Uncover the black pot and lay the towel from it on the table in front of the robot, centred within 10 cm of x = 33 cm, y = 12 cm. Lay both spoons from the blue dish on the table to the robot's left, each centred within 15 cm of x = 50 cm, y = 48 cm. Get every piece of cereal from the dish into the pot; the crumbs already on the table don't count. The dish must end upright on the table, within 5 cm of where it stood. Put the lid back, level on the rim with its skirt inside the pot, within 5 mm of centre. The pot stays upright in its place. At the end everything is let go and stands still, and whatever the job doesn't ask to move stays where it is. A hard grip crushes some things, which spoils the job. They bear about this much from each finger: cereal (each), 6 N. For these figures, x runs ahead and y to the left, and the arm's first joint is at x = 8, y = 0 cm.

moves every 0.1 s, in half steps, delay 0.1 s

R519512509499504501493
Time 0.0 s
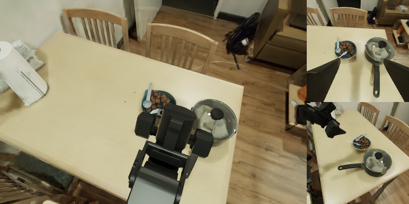C559 R516611300527565571594499465087

R536526517499506501494
R564546531496510502500
R580558540496514502500
R593566546494516503500
R597570547494518503500
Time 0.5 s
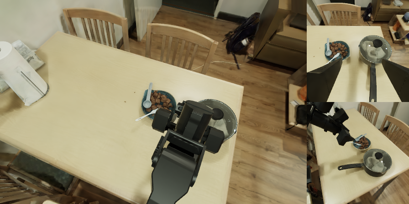C559 R530622306532568566590499457080

R599570549494518503500
R600570547494518503500
R594564545494516503500
R589560542496516504500
R567546533497512503500
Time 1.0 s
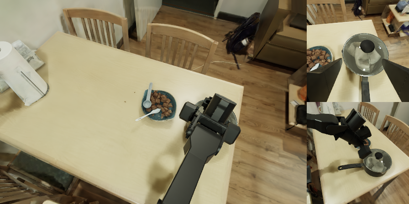C559 R553640317539572557583499444080

R548532522499508501500
R523514510
R507504504
hold
hold
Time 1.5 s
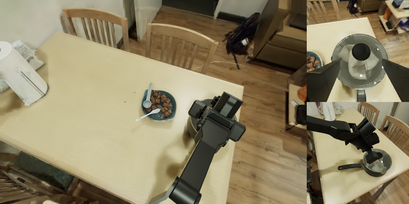C559 R561646321541573555580500440080

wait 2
R511514515
R520526526
R524538533
R526540534
R524538530
R520532526
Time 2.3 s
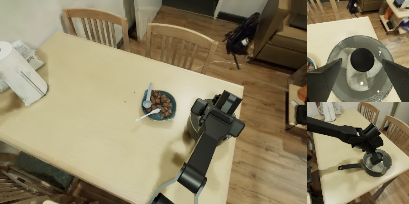C559 R566654327541573555580500440080

R511518515
R503506506
R500500500500500500460
R500500500500500500460
R500500500500500500471
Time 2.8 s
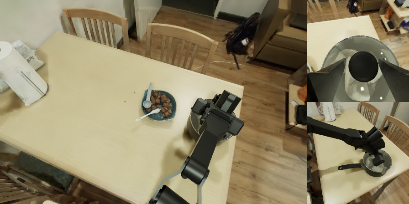C559 R568657330541573554580500440058

R500500500500500500487
R500500500500500500487
R500500500500500500487
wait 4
R500474500
R500450500
R500430497
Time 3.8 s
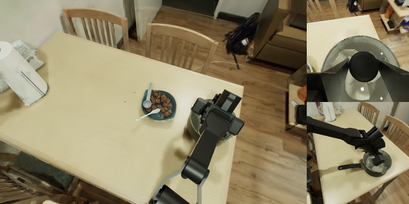C559 R568656329540574553580500440050

R500416494
R494440468501506499490
R486462444501510499490
R478482410500516500490
R474484385501520499490
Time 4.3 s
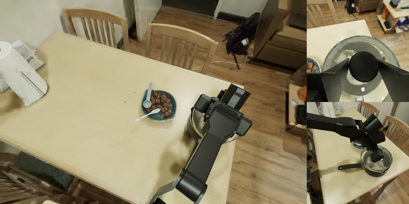C559 R566643321542574552578500437050

R471482371501524499490
R471484368501524499490
R468484369501522499490
R468484369501522499490
R468484369501524499490
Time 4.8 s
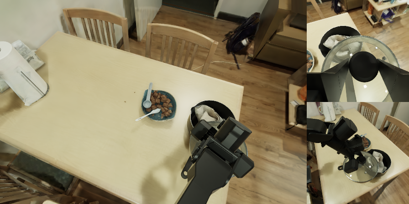C559 R558638289552574542564499423050

R468484369501524499490
R469494370501522499490
R469504370501522499490
R473534384501520499490
R475558399501516499490
